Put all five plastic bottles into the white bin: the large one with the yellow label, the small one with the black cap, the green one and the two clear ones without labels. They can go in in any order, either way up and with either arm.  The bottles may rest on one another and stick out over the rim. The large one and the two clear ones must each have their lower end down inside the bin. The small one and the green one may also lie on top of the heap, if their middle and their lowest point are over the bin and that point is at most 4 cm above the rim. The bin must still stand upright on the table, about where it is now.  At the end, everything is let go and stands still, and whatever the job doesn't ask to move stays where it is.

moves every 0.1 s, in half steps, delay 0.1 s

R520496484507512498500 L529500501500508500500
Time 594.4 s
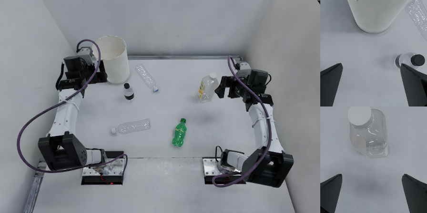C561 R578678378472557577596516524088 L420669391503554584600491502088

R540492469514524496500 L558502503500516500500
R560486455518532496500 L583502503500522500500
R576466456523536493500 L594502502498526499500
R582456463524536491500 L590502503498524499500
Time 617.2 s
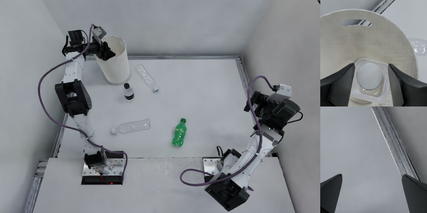C561 R612670354525539589596505471088 L431674437570535562567500425051

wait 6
L487478489
L474454478
L464432469501498504500
L458420461502498507500
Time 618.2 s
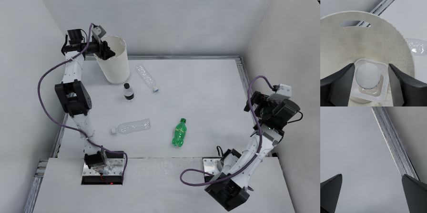C561 R612670354525539589596505471088 L431670437570535562566500425051

L472432452504496520500
L491442446504496533500
L522454442506498544500
L540444440511500554500
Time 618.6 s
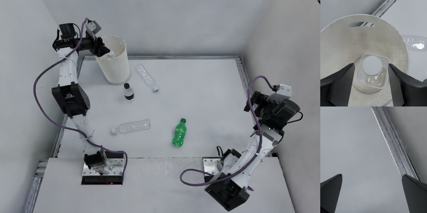C561 R612670354525539589596505471088 L427663433567539563567506426051

L558444442514506558500
L564460442512510559500
L557494450507512559500
L551518456501512559500
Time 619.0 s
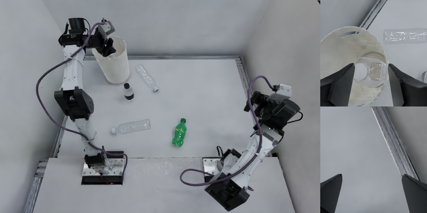C561 R612670354525539589596505471088 L439656426561549562557526422051

L547534461499514559500
L547536461499516559500
L544536462502518558500
L541540465502518558500
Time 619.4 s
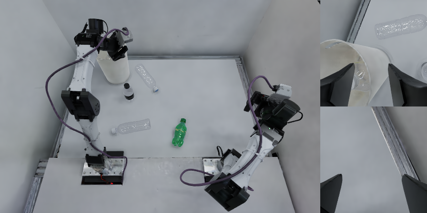C561 R612670354525539589596505471088 L452661422554563555540538417051

L538548469500520557500
L536554470498520556500
L532562475496522556500
L528576480493522557500
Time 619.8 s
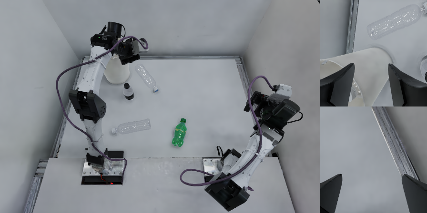C561 R612670354525539589596505471088 L463665418546574550518547414051

L526590486491524558500
L525596487491524558500
L525590487493526557500
L523580487496526556500
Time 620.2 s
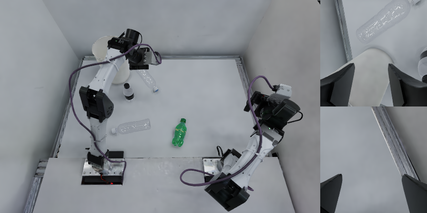C561 R612670354525539589596505471088 L472677415535584541495546411051

L522578486496528556500
L520582486494528555500
L517586487493528557500
L515582486496530556500
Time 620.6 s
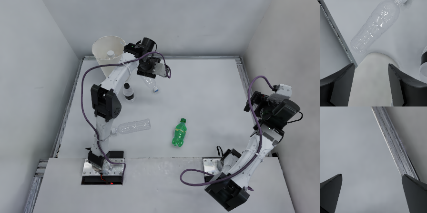C561 R612670354525539589596505471088 L481688413522591535471540413051

L515572486498530556500
L515564486498532554500
L514568484498532554500
L513570486498532556500
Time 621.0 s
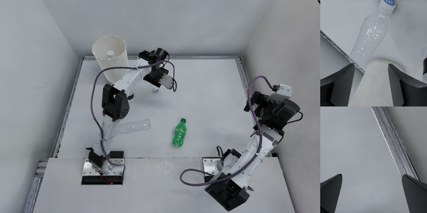C561 R612670354525539589596505471088 L488700410508595530449530419051

L499546489500522544500
L495540490500520542500
L492532493502518539500
L494530494502520539500
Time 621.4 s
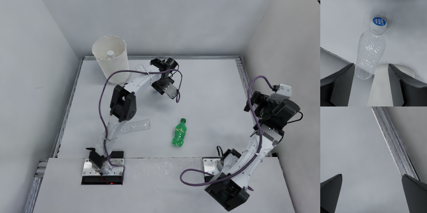C561 R612670354525539589596505471088 L493710407497596529435519427051

L487526495500514532500
L489524494500514530500
L489516494501512528500
L489512496501510528500
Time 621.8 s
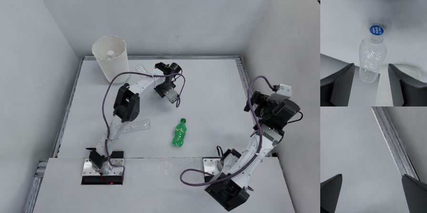C561 R612670354525539589596505471088 L495714407490595529428513432051

L487518494499510527500
L487520494500510525500
L484516492500508525500
L482514492500508525500
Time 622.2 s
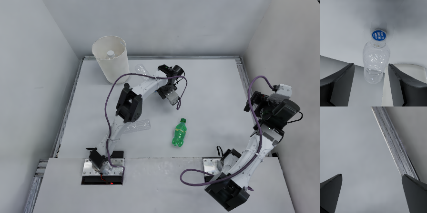C561 R612670354525539589596505471088 L497717407487594530424510436051

L482516492500508525500
L479516493499506523500
L479510495499504521500
L476508496498502518500
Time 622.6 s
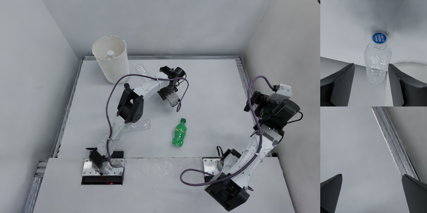C561 R612670354525539589596505471088 L498718406484594531422507438051

L473506497499500516500
L476504496499500516500
L475500498499500516500
L478500497499500515500
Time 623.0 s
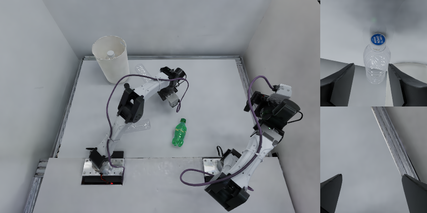C561 R612670354525539589596505471088 L497719406482593531421505438051

L484500499501502511500
L488498498500500506500
L494500498
L497502497
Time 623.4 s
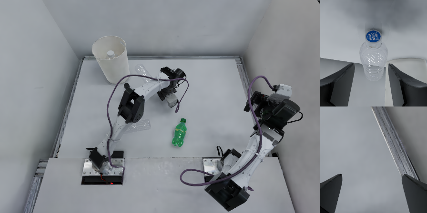C561 R612670354525539589596505471088 L495718406478592531421502439051

hold
hold
hold
L493522508500500500513
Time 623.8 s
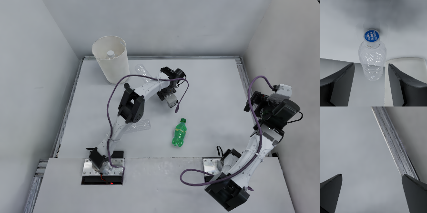C561 R612670354525539589596505471088 L495718406477592531421501439051

L485542520500500500513
L487540519502500501509
L488544528
L487544533505498497500
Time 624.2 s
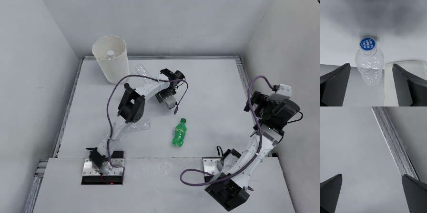C561 R612670354525539589596505471088 L494722405475592529421498439064

L487548533
L488540528
L490536524
L491530520
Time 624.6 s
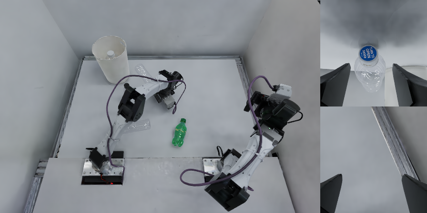C561 R612670354525539589596505471088 L492728408475592530421499439064

L491528520
L489530520
L491528520
L491528520
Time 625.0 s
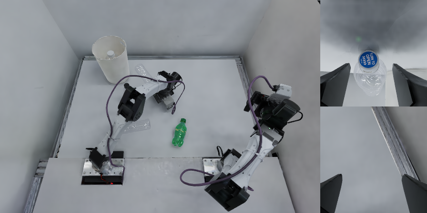C561 R612670354525539589596505471088 L491730409476592530421499439064

L490530518
L491526514
L494520513
L496514511
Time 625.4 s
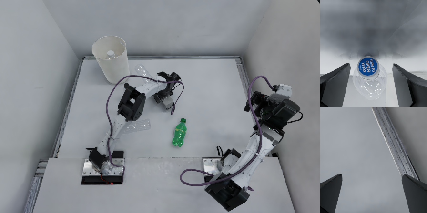C561 R612670354525539589596505471088 L490733410476592530421499439064

L496512511
L496510511
L496510511
L497510509
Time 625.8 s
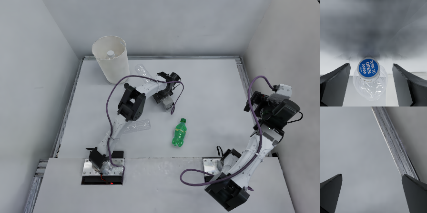C561 R612670354525539589596505471088 L490733411476592531421499439064

L496508505
L499504502
hold
hold
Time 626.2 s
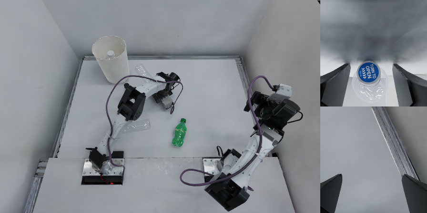C561 R612670354525539589596505471088 L489735412476592531421500439064

hold
L501498498500500500460
L501498498500500500460
L501498498500500500460
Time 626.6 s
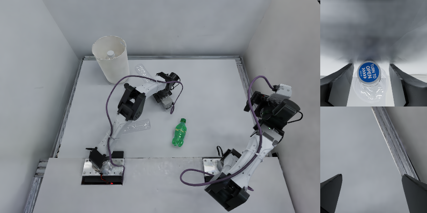C561 R612670354525539589596505471088 L489735412476592531421500439041

L501498498500500500472
L501498498500500500473
L501498498500500500473
hold
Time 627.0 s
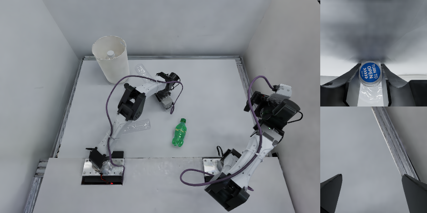C561 R612670354525539589596505471088 L489735412476592531421500439028

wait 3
L504470499504508506490
L506442500508516513490
L508414501513520517490
L511388504518522517490
L517362506523520512490
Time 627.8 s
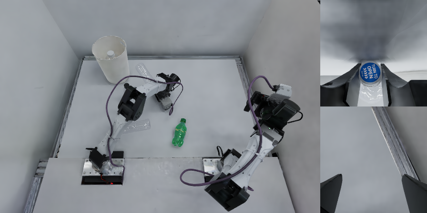C561 R612670354525539589596505471088 L489734411472590533418496443028

L518348508527518509490
L515348507528512505490
L511358504528510503490
L508368503528506499490
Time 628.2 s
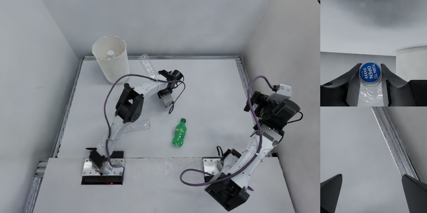C561 R612670354525539589596505471088 L493718412473586544414499449028

L506370500529504495490
L507364504530500487490
L508360507534498482490
L507356511534494474490
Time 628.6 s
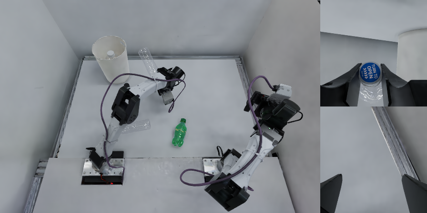C561 R612670354525539589596505471088 L493705411475583551413504451028

L502358511536490468490
L497360514536486462490
L490364516534482455490
L485368518532480450490
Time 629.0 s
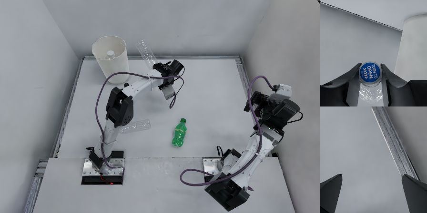C561 R612670354525539589596505471088 L494690412483578560415519451028

L482370521532478443490
L475376525529478440490
L474378527528476438490
L474382527528478436490
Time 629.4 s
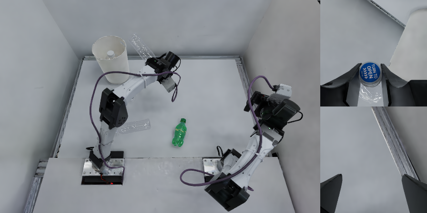C561 R612670354525539589596505471088 L491677414491574566425539447028

L476384528527478433490
L475380530529478432490
L471376530530478430490
L470374532532480431490
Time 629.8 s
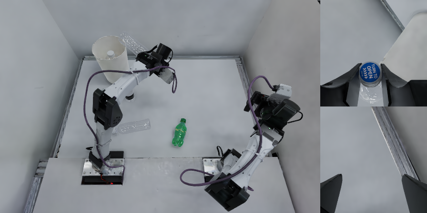C561 R612670354525539589596505471088 L486669417500571570442557442028

L468374531532480431490
L468374533534480431490
L466378533534480431490
L465378535534482431490
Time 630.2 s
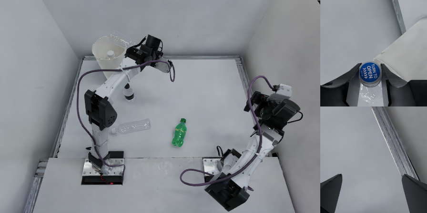C561 R612670354525539589596505471088 L479660421508565576464573442028

L463378534536482432490
L459376533538482433490
L459374533540482433490
L457372532541482434490
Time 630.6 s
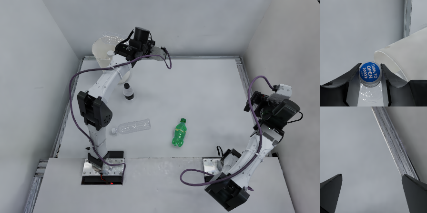C561 R612670354525539589596505471088 L471651426512555583489583446028

L454370535543482434490
L450370534545480437490
L449366533546480440490
L447364531548480440490
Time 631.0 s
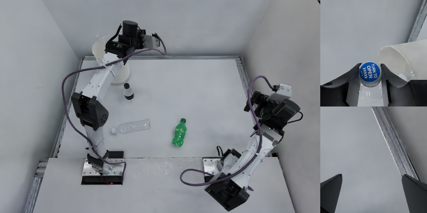C561 R612670354525539589596505471088 L463643432513543590515588456028

L444358528552480441490
L440354526554480440490
L437350523556480441490
L433354517556480441490
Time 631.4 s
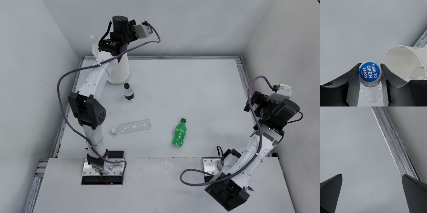C561 R612670354525539589596505471088 L453637437508530595537588470028

L432356515556482441490
L429360510554484440490
L429366505554484440490
L450380498548490453490
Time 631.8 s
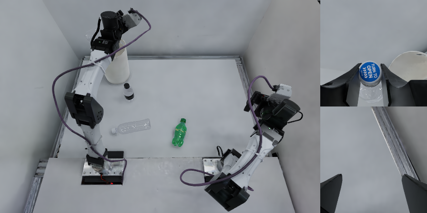C561 R612670354525539589596505471088 L442629441500515599558580487028

L458386494545494454490
L463394490545496456490
L466400488541498459490
L463404485539498458490
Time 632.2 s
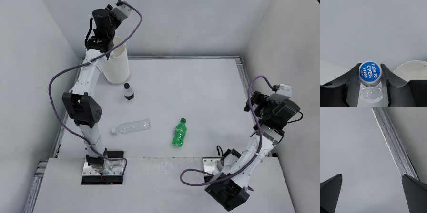C561 R612670354525539589596505471088 L435625443495506600572569499028

L468402483539500458490
L475402481541502461490
L482404479537502466490
L484406478538504464490
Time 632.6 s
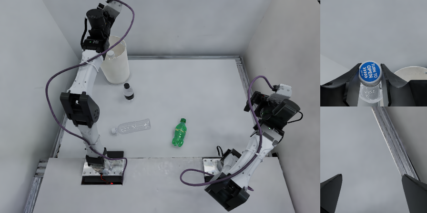C561 R612670354525539589596505471088 L430623444491501600581558506028

L485406476539504460490
L486406474539504460490
L488406473539506454490
L493406472539508448490
